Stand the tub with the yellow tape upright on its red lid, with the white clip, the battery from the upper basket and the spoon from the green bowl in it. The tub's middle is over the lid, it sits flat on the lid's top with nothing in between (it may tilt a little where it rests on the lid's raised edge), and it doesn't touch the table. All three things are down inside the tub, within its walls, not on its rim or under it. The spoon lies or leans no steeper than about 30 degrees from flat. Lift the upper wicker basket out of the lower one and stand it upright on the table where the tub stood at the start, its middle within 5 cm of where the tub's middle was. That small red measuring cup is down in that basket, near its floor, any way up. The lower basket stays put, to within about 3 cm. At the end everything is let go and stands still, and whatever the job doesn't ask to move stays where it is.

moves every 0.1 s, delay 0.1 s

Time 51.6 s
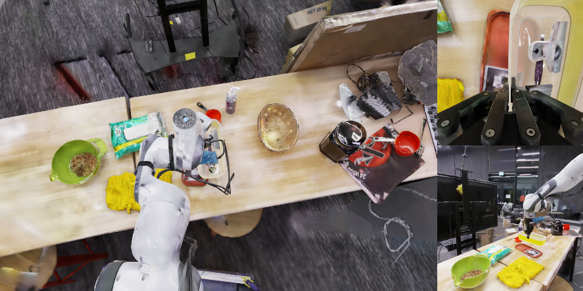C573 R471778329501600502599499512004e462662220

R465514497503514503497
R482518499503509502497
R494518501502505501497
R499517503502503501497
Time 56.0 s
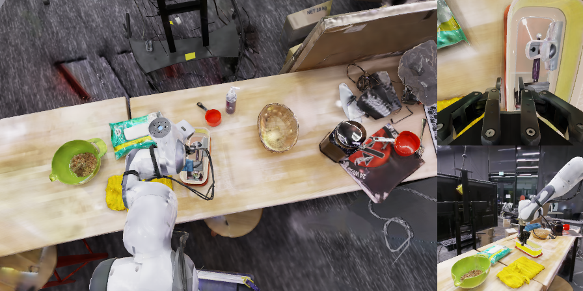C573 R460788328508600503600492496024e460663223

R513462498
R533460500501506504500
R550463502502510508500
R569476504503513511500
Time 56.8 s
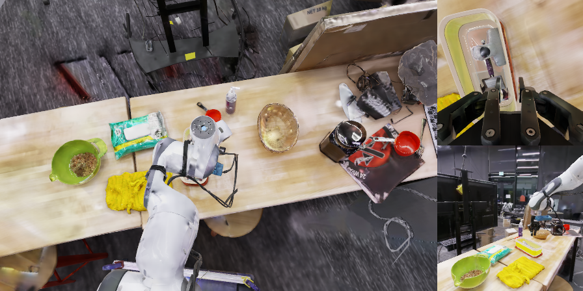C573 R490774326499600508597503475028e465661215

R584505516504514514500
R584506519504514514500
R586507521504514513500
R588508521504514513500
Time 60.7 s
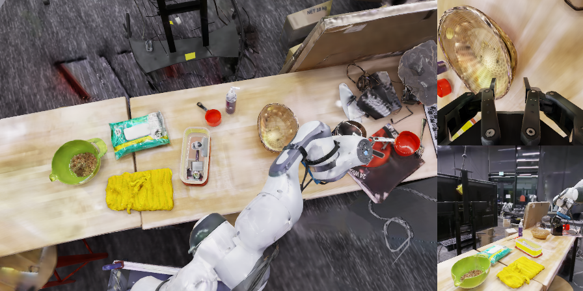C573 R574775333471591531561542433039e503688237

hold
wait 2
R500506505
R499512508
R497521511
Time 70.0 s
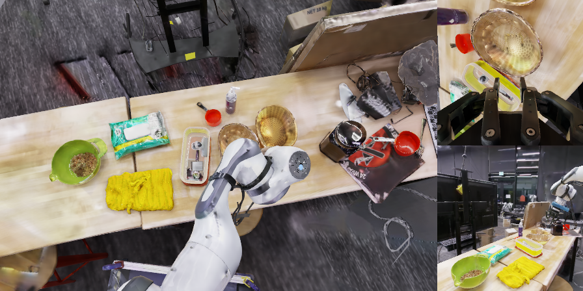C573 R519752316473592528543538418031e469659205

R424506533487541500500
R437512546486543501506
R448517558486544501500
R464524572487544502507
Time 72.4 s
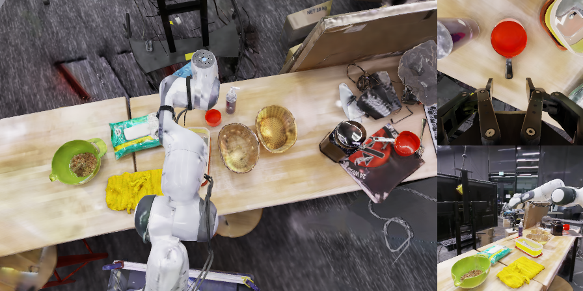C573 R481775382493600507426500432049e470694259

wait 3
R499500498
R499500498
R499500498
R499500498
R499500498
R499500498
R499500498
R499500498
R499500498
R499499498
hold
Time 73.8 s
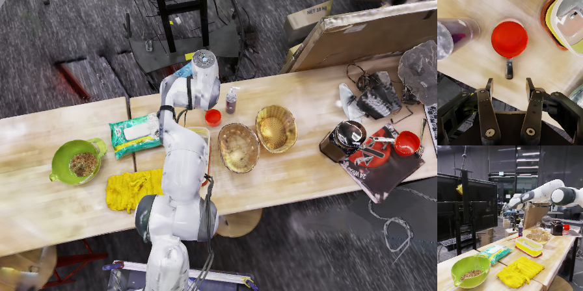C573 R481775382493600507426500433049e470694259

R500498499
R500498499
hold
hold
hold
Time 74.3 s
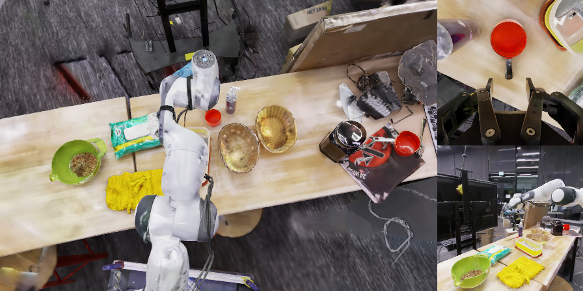C573 R481775382493600507426499433049e470694258

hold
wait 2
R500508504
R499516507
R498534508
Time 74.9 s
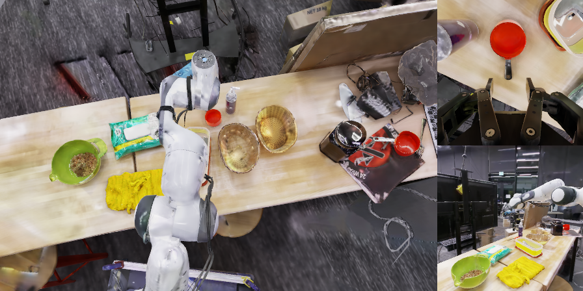C573 R481775382493600507426499432049e470694259

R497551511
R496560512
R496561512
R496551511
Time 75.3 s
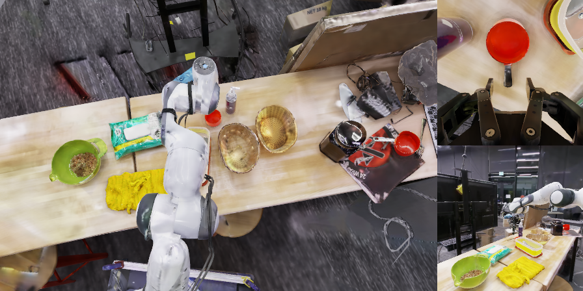C573 R480787382493600507426499433049e470697260

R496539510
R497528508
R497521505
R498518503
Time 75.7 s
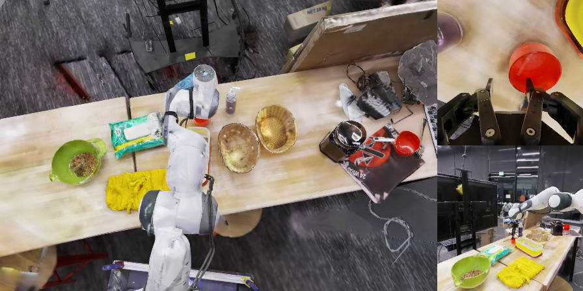C573 R480797383492599507426499433049e470701263

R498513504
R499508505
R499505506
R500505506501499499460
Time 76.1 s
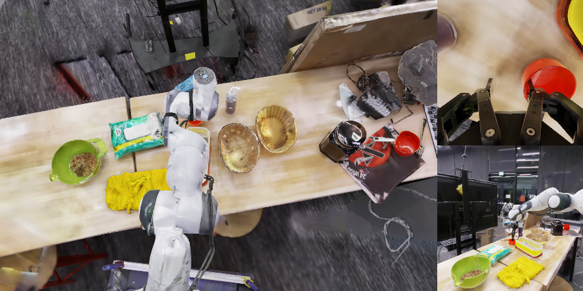C573 R479800383492599507426499432049e470702263

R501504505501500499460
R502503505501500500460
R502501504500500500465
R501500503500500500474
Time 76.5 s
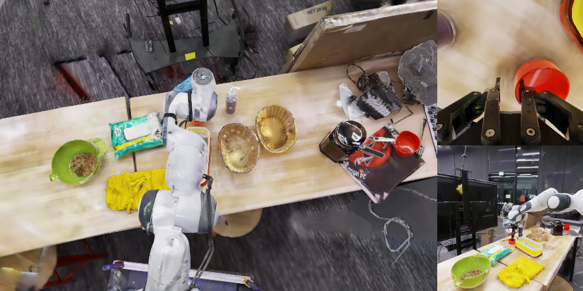C573 R479802383493600507427500432021e470703264

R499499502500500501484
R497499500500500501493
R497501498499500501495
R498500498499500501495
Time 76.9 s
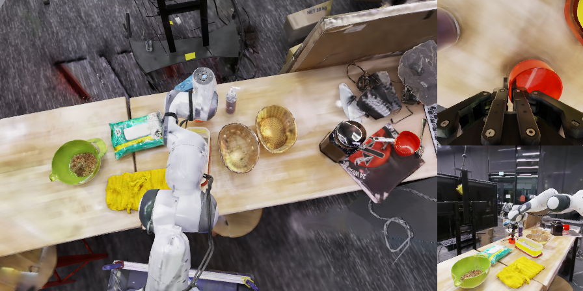C573 R479801385493599508426501432005e470703264

R499500498499500500495
R499500498
R499500498
hold
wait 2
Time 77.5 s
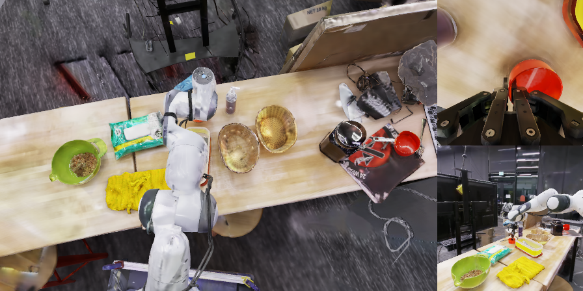C573 R479802384493599508427500432005e469704264

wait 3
R501493500
R501486500
R501469499
R502454497
R504447491
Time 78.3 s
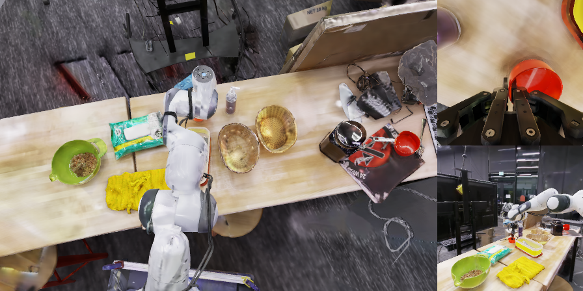C573 R479799385493600507427500432005e469703264

R507446485
R508456480499486501495
R509467476499471503495
R510478472498460504495
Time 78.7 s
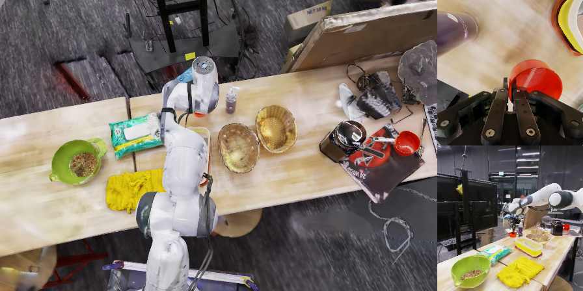C573 R481785383494600507431501427005e470698261

R512484471498455505495
R513487469498452505495
R513487469499450505495
R513487468499450505495
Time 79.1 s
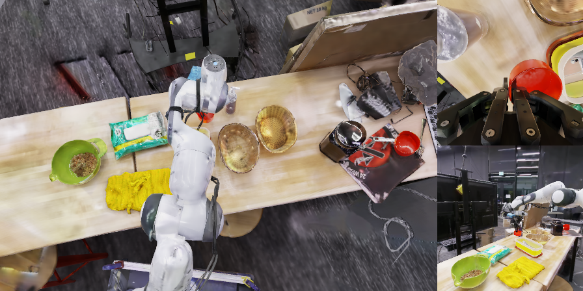C573 R486781376489599500469497405005e474696259

R514487466499449504495
R516488465499449503495
R518488465499449502495
R519489464499449502495
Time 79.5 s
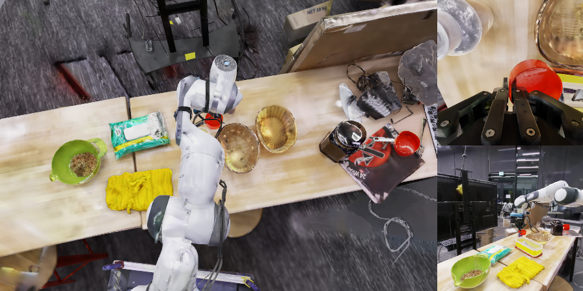C573 R491779369486599492520495402005e478694257

R520489463499449502495
R520490463499449502495
R520490462499449501495
R520489462499449501495
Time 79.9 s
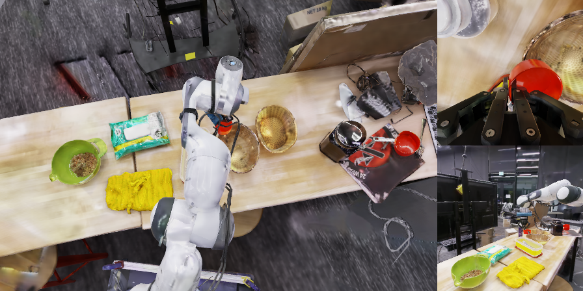C573 R496778361488598484566496425005e481693255

R520489461499449501495
R521488461500448501495
R521488461500448501495
R521488460499448500495
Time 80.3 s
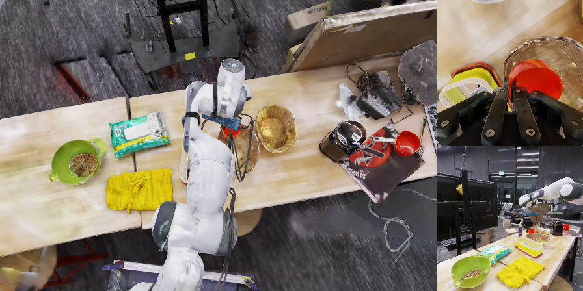C573 R502777353494598479594499467005e482689251

R521488459499448500495
R517489464500456499495
R514490469501464499495
R510492479502477498495
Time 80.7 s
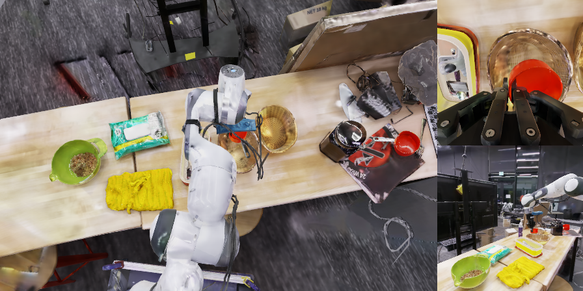C573 R508775344501597476599502514005e483683246

R506494486502486497495
R504495492502492497495
R503496495503495497495
R504496497503496497495
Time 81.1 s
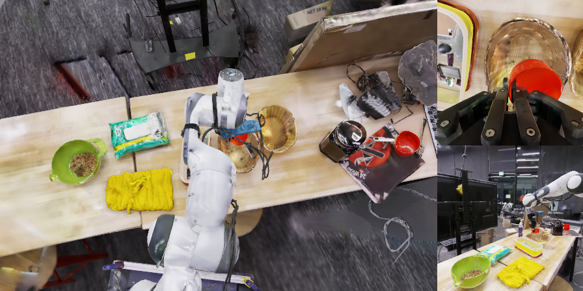C573 R509774341503597476596504527005e483680243

R504495497503497496495
R503495496502498497495
R501497495
R500499496
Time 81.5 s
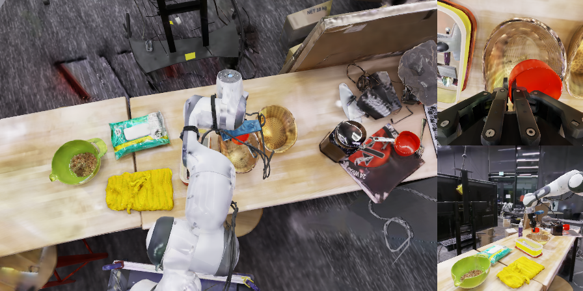C573 R510773341506597478596501529005e482679242

R500502498
R500502500
R500502501
R500501502
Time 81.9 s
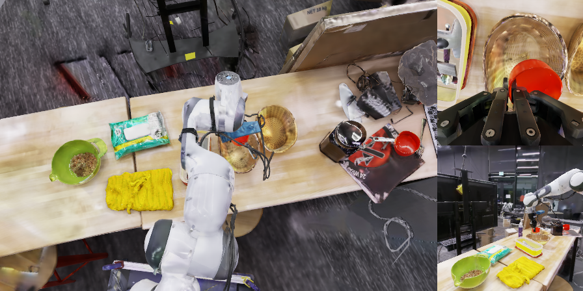C573 R509773339507597478595500530005e482678240

R500501502
R500500503
R500500503
R500500503
R500500503
R500500503
R500500503
R500501502
R500501502
R500502502
R500502501
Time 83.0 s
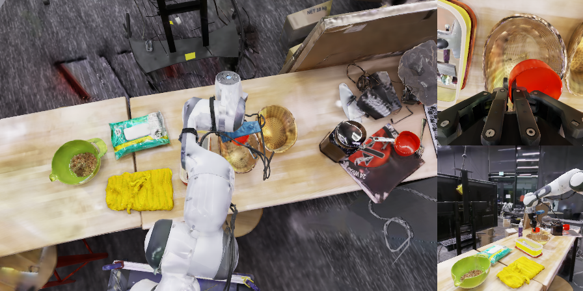C573 R510773340507597479595500530005e482678240

hold
hold
hold
hold
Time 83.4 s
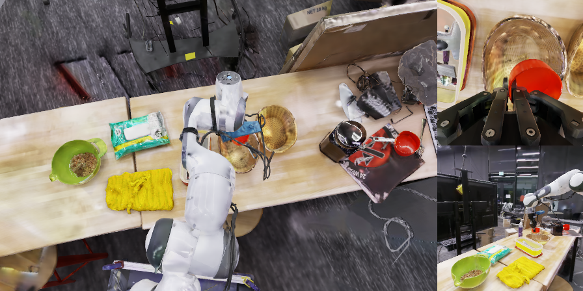C573 R510773340507597479596500530005e482678241

hold
R499506502500507499495
R499514505500514498495
R498530508501523497495
R498544510501528497495
R498550509502522498495
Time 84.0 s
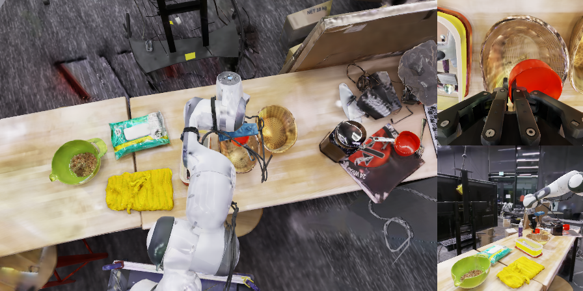C573 R510777341506597478599498516005e483680242

R498550507501513500495
R498540504501507500495
R498530501501504500495
R498520498
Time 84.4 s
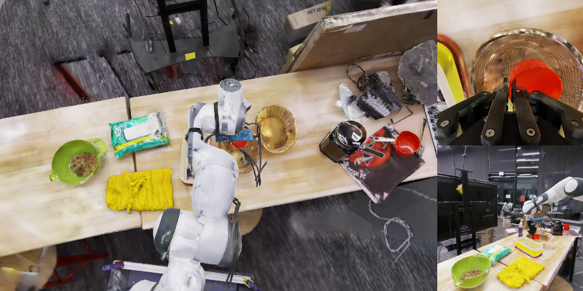C573 R509791342504597477600497502005e485685247

R497515496
R498509495
R498506495
R499503495
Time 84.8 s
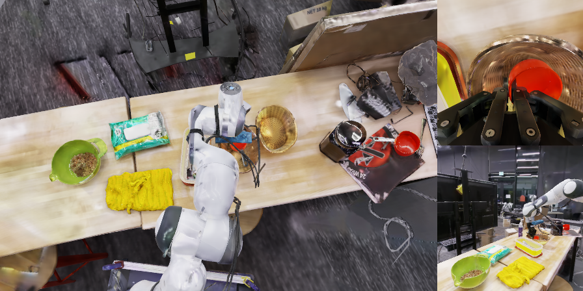C573 R509796343503597477600497501005e485687248

R499502496
R499502496
R499502496
R499501495
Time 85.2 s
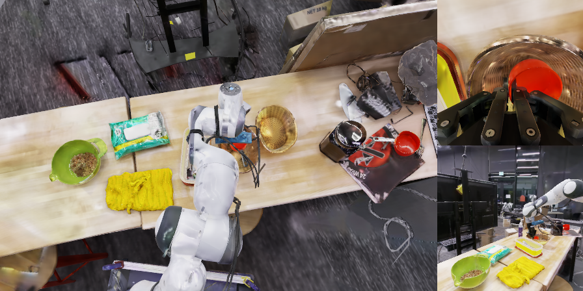C573 R509796343503597478600497501005e485687248

R498499496
R498496496
R498495497
R499496498
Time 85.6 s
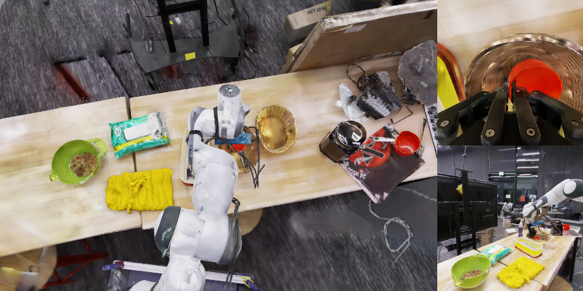C573 R509797342504597478600496500005e485686248

R500498499
hold
hold
hold
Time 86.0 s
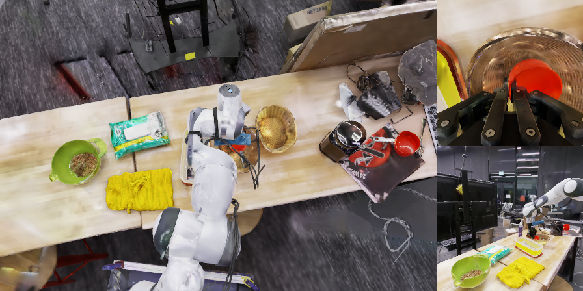C573 R509796341504597478600496500005e484685247

hold
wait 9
R500501501500499501515
R500501501500499501515
R500500501500499501514
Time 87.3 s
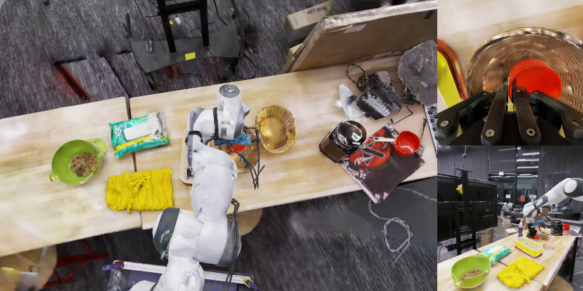C573 R509796341504597478600496500011e484685247

R500500501500500501505
R500494503
R500487504
R499467508
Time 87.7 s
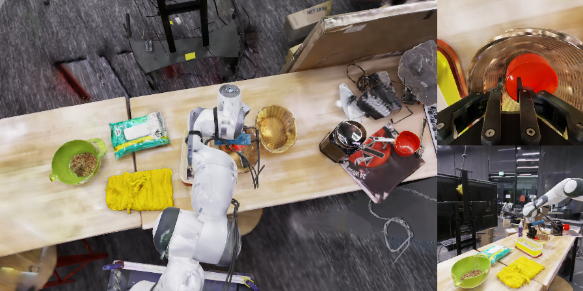C573 R509796342504598478600496500020e484685247

R498448510
R497429510499499500509
R496417508499499500509
R495421503498499499524
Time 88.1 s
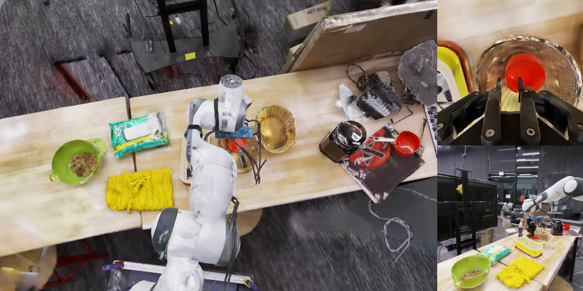C573 R509783346503598480600497500026e483684247

R496429499498500499517
R497450497498500500520
R498467495498500500511
R500483494
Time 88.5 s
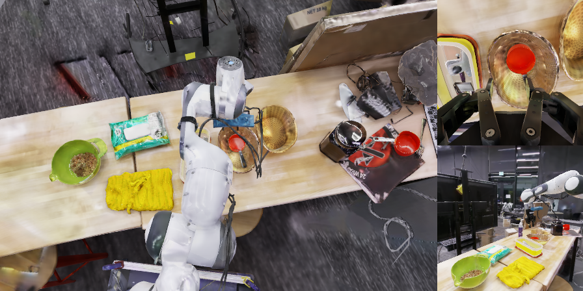C573 R508763348504598480600496501051e481682245

R500492494
R499496493
R499497494
R499497494
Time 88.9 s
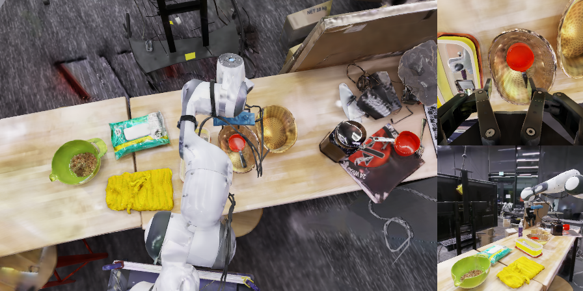C573 R508761348504598480600496501053e481682245

R499497494
R500497495
R500497497
R501498498
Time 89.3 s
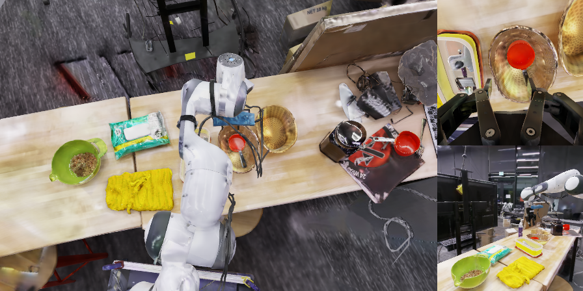C573 R508761347503598478600497501053e481682245

hold
hold
hold
hold
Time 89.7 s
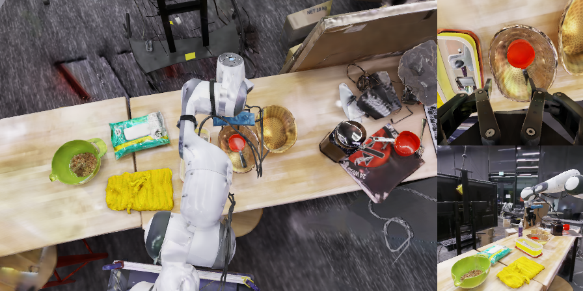C573 R508760347503598478600497501053e481682245

hold
hold
hold
hold
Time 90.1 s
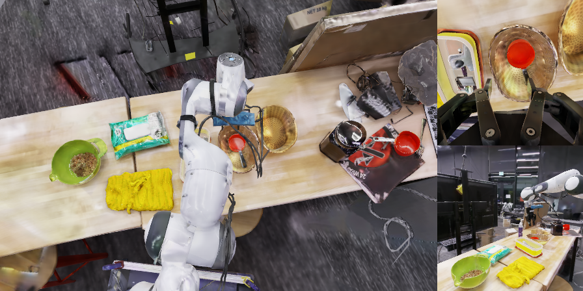C573 R508760347503598478600497501053e481682245

hold
hold
hold
hold
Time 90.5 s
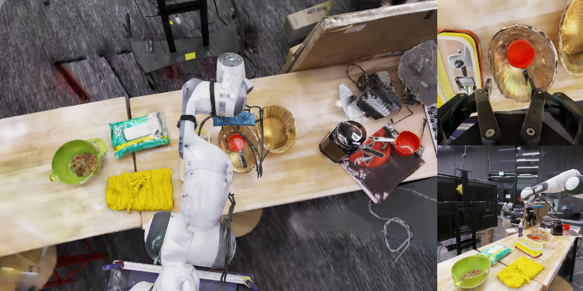C573 R508760347503598478600497501053e481682245

hold
hold
hold
hold
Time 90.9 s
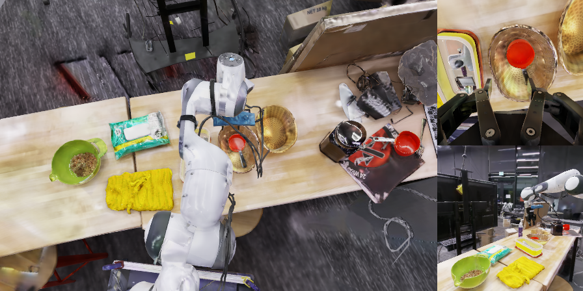C573 R508760347503598478600497501053e481682245

done
